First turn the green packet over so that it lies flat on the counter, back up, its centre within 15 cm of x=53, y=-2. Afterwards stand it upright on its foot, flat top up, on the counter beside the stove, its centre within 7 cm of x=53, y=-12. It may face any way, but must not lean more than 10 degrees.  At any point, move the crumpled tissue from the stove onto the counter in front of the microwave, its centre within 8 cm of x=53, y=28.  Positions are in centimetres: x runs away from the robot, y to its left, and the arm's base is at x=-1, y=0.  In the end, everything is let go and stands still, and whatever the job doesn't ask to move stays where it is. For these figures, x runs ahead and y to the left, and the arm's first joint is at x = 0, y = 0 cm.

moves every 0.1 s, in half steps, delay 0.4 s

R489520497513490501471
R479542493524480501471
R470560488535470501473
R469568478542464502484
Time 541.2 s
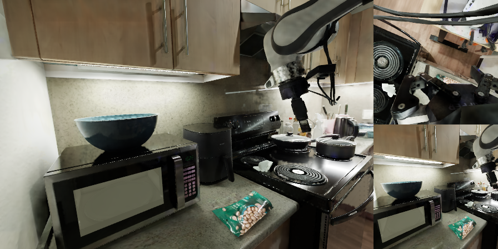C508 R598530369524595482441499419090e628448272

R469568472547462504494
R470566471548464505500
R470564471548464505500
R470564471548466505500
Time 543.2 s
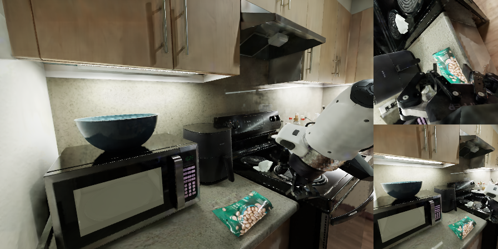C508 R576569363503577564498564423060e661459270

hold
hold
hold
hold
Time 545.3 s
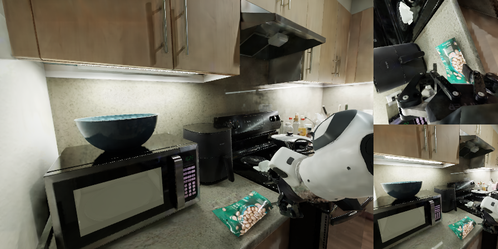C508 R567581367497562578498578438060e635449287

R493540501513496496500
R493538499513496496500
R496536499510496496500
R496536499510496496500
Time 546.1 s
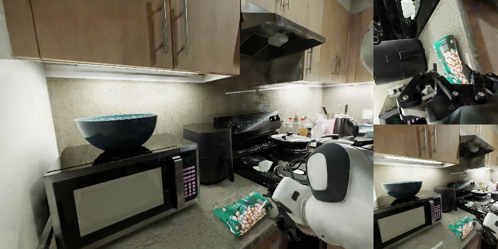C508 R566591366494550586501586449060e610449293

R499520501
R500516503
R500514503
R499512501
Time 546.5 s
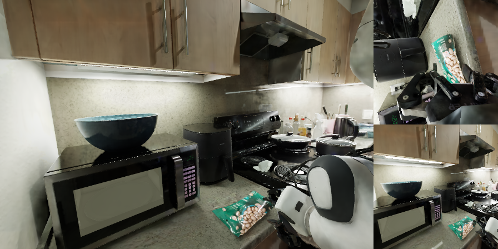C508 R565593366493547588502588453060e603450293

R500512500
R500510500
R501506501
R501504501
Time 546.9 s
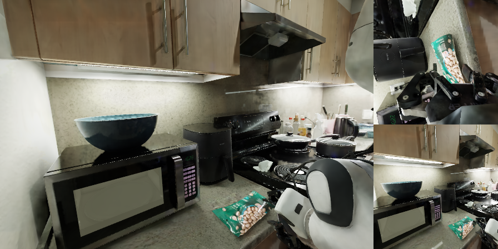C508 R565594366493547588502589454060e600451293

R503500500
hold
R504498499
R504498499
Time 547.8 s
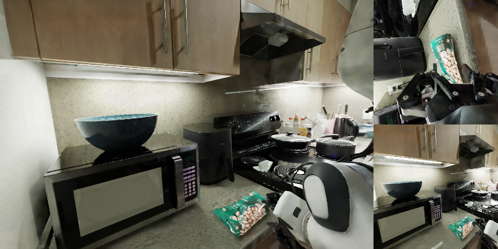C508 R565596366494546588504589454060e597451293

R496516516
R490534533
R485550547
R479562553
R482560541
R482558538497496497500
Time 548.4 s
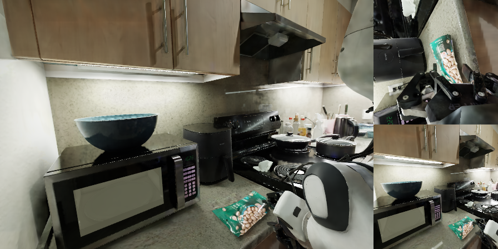C508 R566596367495546589502589454060e595452294

R483552534496496499500
R485542527496496499500
R486532528
R488526527
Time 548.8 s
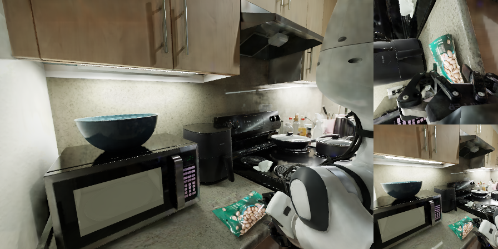C508 R564601373495546589502589454060e587456295

R488522527
R489518520
R490518518
R490516518
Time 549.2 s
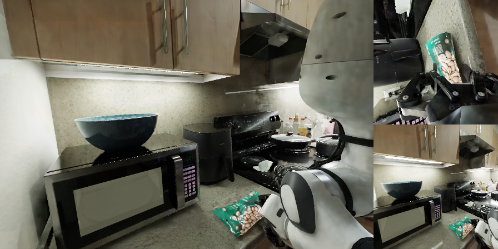C508 R563604377495546589502589454060e581459297

R490516521
R490516524
R492514520
R494514514
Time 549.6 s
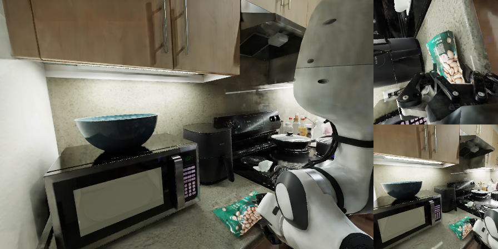C508 R562604379495546589502589454060e580460298

R496514510
R496514507
R496512507
R497512506
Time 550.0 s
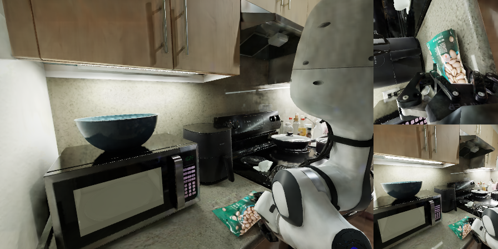C508 R561605381495546589502589454060e579461299

R499512504
R501512501
R501512499
R503512497
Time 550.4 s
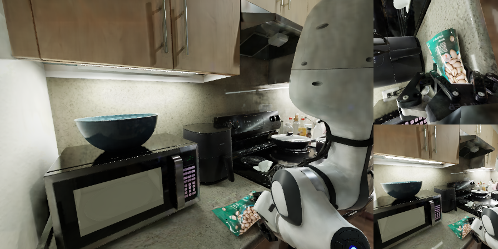C508 R561605382494546588503589454060e579461299

R503512497
R503512497
R503512497
R503512497
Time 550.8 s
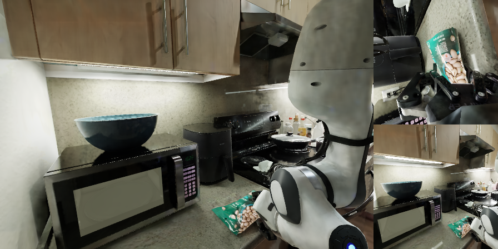C508 R561605383494546588503589454060e579461299

R503508497499500499460
R504506496499500499460
R503504497499500499460
R500496500500500500460
R497492500501500501463
R501494499501500501473
R501494499500500500473
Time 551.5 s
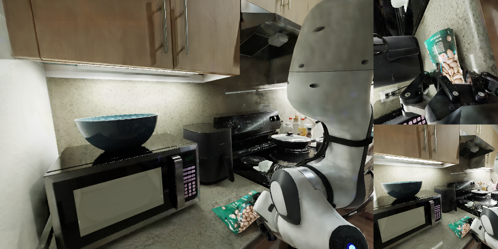C508 R561606382494548588504588452038e578461300

R501494499500500500473
R501494499
R500494497
R500494497
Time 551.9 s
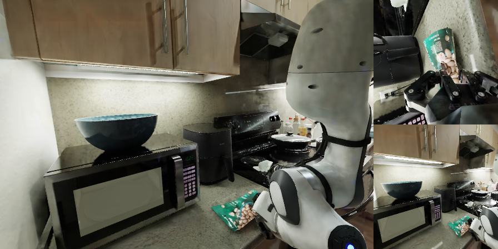C508 R561606382494548588503588453028e579461299

R500494497
R486454486500504500490
R470416473500508500490
R456378462500512500490
R447354451500512500476
R450342448500512500478
R457340447501512499478
R463340449503514497478
R467342451504514496490
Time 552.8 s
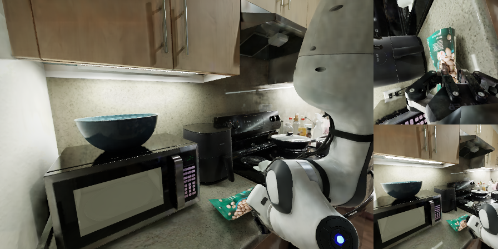C508 R555596380498548588500588452023e588456296

R483384463504510496490
R498426476503504494490
R513462487504502493490
R518480493504502493490
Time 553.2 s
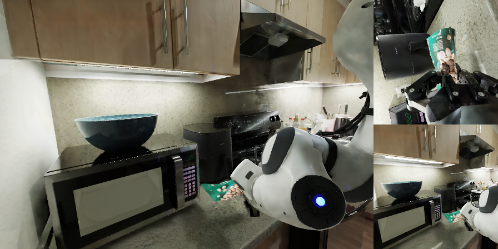C508 R546575374504549587495587451023e607449291

R517484497506504491490
R513484498506502491490
R507484499504502493490
R501488496
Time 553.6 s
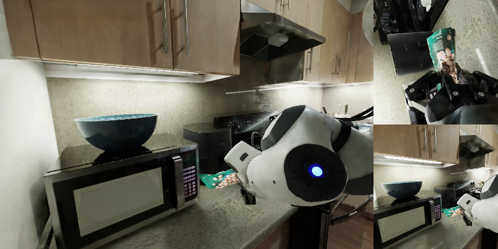C508 R544568371504549587494587451023e617448289

R500492497
R499496499
hold
hold
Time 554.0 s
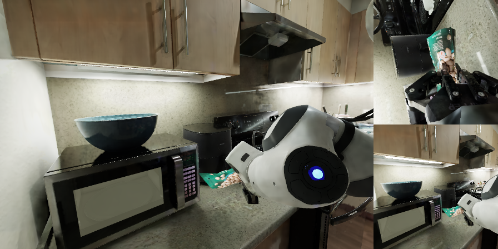C508 R546567371507548588496588453022e618448289

hold
hold
R500502500497478460490
R500502500494456418490
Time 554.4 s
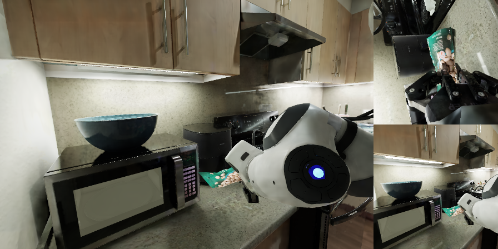C508 R545566371507547588497588453022e618448289

R499500501491438387490
R499500501490430373490
R499500501489426366490
R499500501489424360490
R500500503489424357490
R500500503489422354490
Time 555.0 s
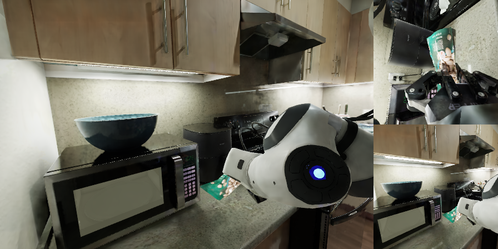C508 R546566370507547588547576455022e618448289

R501500504489422354490
R501500504489420352490
R503502506487420350490
R503502506487418347490
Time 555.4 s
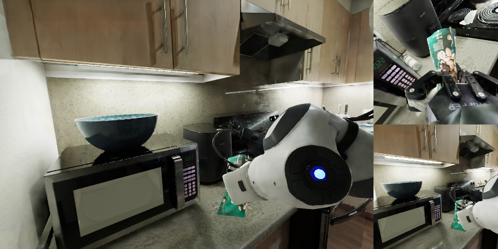C508 R545566370507547588595523480022e618448289

R501502504489418346490
R501502504487416345490
R493532504489432371490
R484560504491450401490
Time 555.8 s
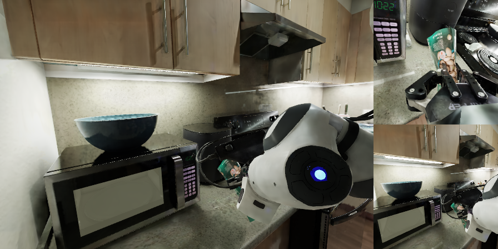C508 R545566370507547588593464512022e618448289

R479572504492468434490
R469592506494478452490
R458604509494480458490
R455596512495484465490
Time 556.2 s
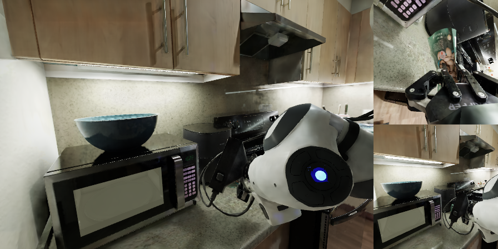C508 R546567370507547588535416542022e615448289

R461596512497488477490
R468596513497494489490
R475600509497496494525
R479600504497498500525
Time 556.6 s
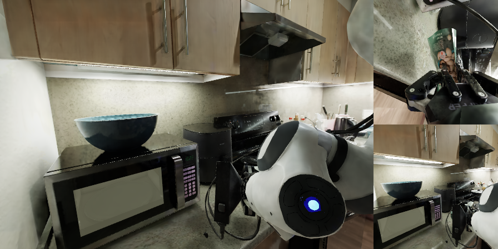C508 R544577369509547588511412546022e604450289

R479596502497498503525
R482580502497498506516
R484574502497498506506
R487568504497498506500
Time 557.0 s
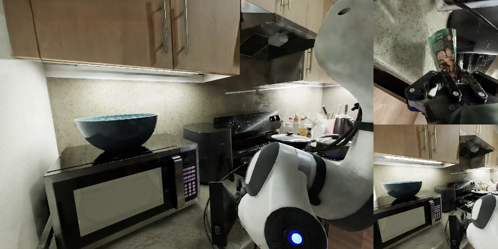C508 R542587369511546588504411546031e590454290

R490566504496498504500e445536519
R492564503496500504500e449534517
R493560504494500506500
R496556507496500504500
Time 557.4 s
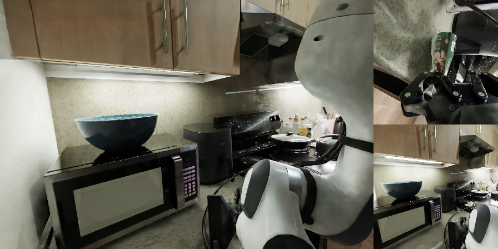C508 R541594369511545588503411545047e582457290

R497554509496500504500
R499554507496500504500
R499552507496500504500
R499546507494500506500
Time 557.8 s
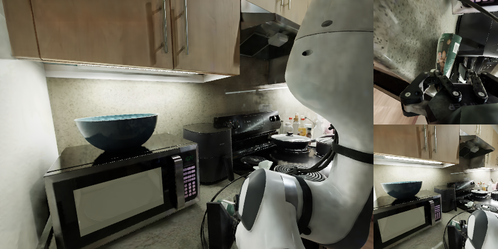C508 R540598368510546588503411546047e578460291

R499540507494502506500
R499536507494502506500
R499534504494502506500
R499534504494500506500
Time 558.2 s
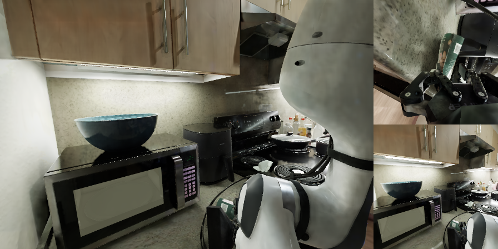C508 R540600368510545589503411545047e575461292

R500532503494500503500
R500524503
R499514501
R497504500
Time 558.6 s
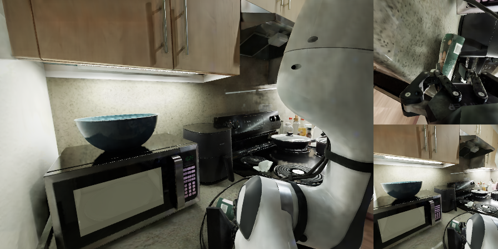C508 R540602369510546588504411546047e574463292

hold
R499494499
R500494497
R501494499
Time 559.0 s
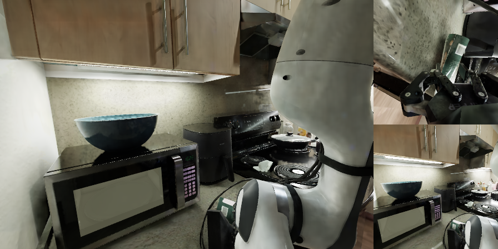C508 R540606369510548587505412547047e572464293

R501494499
R501494499
R501494499
R501494499
R501494499
R500492477
R498492459
R500484443500502503500
R502476435500504506500
R507450445500512514523
R511428457500516520523
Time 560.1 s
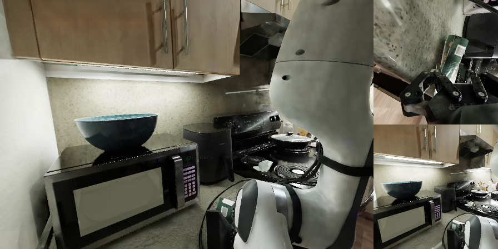C508 R539605368509548587505412548047e572464293

R517404472499522530520
R518390479497524534510
R522416483502544566500
R527446487506562596500
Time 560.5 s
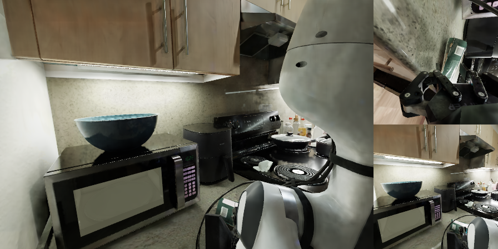C508 R536602360508550586511414549059e578460290

R530476493511578617500
R528496494512586627500
R541496521504574602500
R553490546495558574500
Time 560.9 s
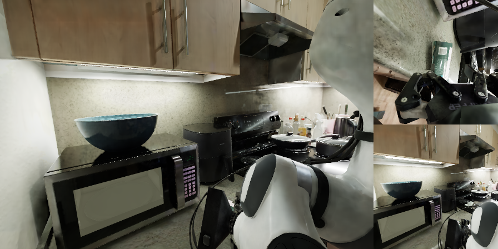C508 R535588358506553585543422545070e589454289

R558484557489542548500
R561478566485532538500
R561476566483526534500
R556480558483522528500
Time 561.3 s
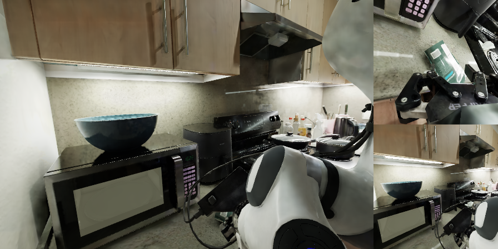C508 R539587360508554584588456519070e595452289

R558480557483522528500
R557480559482522530500
R551482553483520526500
R553482560483522526500
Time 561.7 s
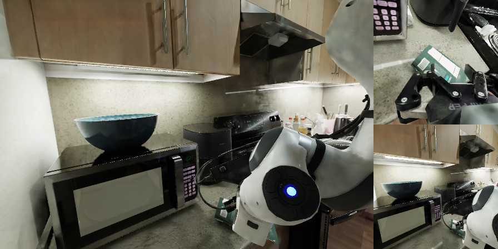C508 R547584371510561578596473508070e603450292

R551482565483522526500
R544482563483518523500
R546484570482520521500
R547486575480524523500
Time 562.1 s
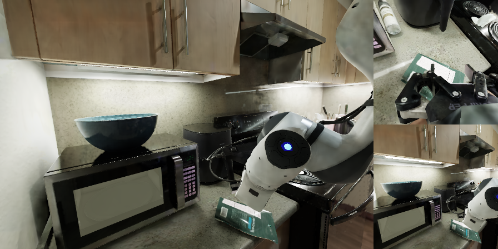C508 R555581380509569572599488499070e611449293

R542492566482522519500
R543494570480524517500
R544500575478526517500
R537504570480522514500
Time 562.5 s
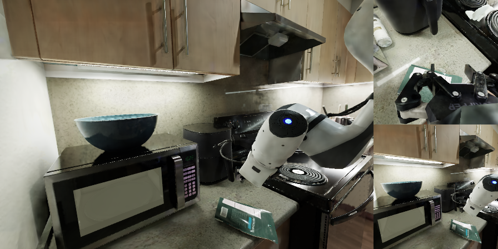C508 R562578389507576565599500489070e617448294

R542506577480524514500
R545510583480526514500
R539510575483522511500
R543510582483522511500
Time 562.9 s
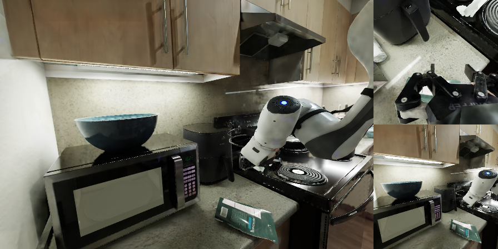C508 R570576398506583556596509475070e618449296

R545510586480524511500
R540510579483522511500
R543512584482522510500
R547516586480526509500
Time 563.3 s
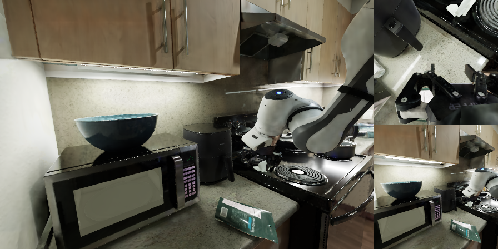C508 R576575407506588546591514462070e615449298

R540518576482522504500
R540522579480524503500
R542526580476528504500
R535528573477524503500
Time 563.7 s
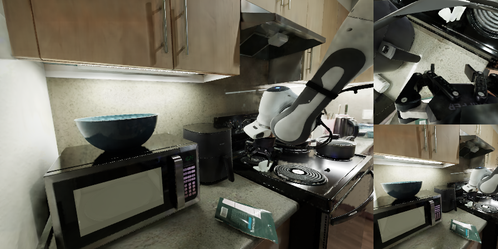C508 R583574417502593537584519448070e611451303

R539528580476526502500
R539532583475528503500
R532532576476524504500e464556588
R532532582476526504500e470564596
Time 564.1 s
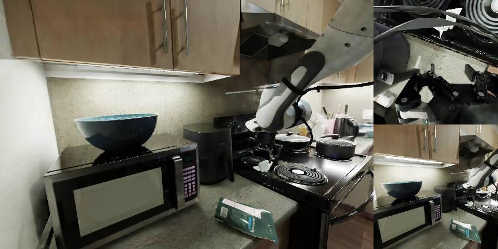C508 R591574427503596528575517436070e605454309

R529534579476526504500
R528534575477526506500
R512532559483518506500
R505532552484516504500
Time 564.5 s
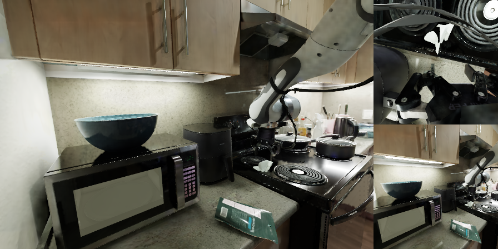C508 R598575436504598518565511424070e602459318

R499530544484516504500
R498526540486516506500
R499526538487514504500
R497526534489512506500
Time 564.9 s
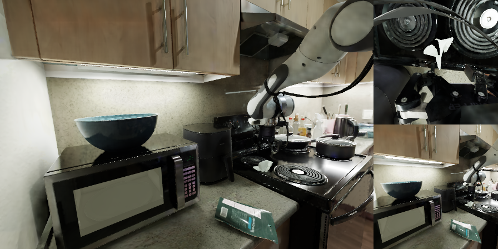C508 R604577444503599510556507418070e601465327

R495526528489512506500
R492524526490512504500
R492524526490512504500
R490524524490510504500
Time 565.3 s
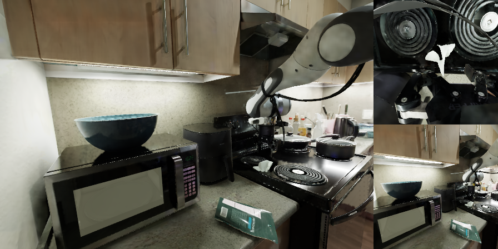C508 R607577448502600505551503414070e600470333

R487524518492508506500
R486524514493506504500
R483522509493504504500
R480522506494504503500
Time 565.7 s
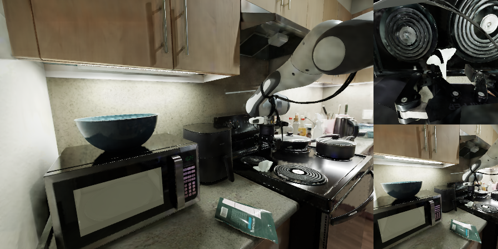C508 R608578451502600503548502412070e601473336

R480520506494504503500
R482520504496504504500
R484520504
R490514504
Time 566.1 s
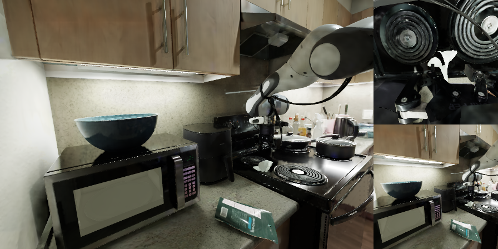C508 R609578452501600502547501412070e601475338

R497508503
hold
R500496500
R501494499
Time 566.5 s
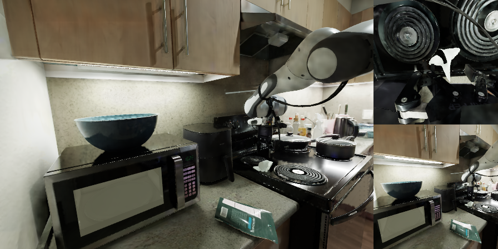C508 R607581452500600500545500411070e600476339

R500496497
R499498496
R499498496
R499498496
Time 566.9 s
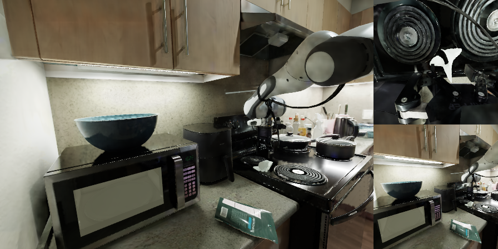C508 R607581453500600500545500411070e600477340

R499498496
R499498496
R499498496
R501522490500498500500
R504542484
R504546484
R506552491
R506552500
R507552504504494499500
R507542507504494499500
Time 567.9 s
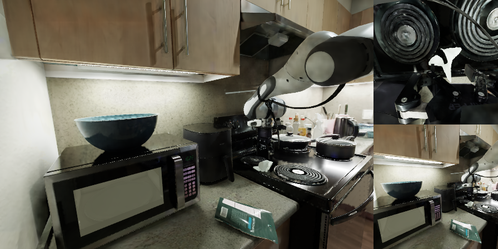C508 R606584451499600498545498411070e600477340

R509538508504494499500
R507534510506494500500
R509532511506494500500
R507532510506494500500
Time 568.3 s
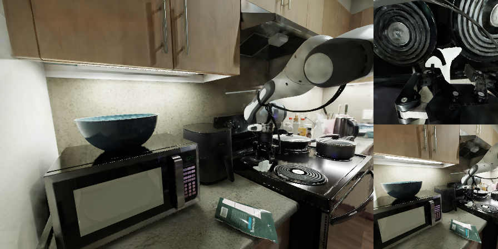C508 R606590450500600497545498410070e599478341

R507532510504494499500
R507532510504494499500
R507528510504494499500
R509522511506496500460
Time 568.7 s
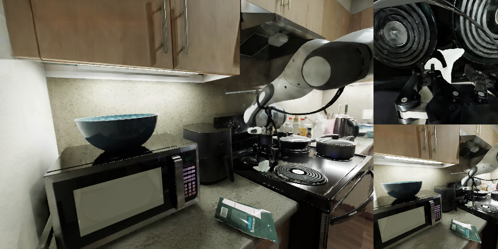C508 R606593450499600498545498411070e599480342

R509518511506496500460
R509514511506494500460
R507512510504494499460
R507512510504494499460
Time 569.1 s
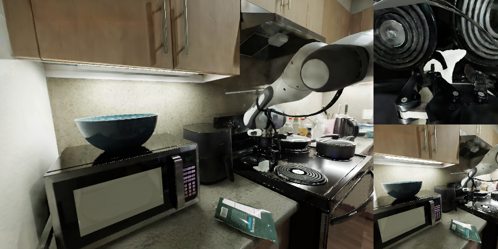C508 R606595449500600497545498411066e599481342

R506512508504496499465
R504512504503496500472
R504512501501498499472
R504512499500500500472
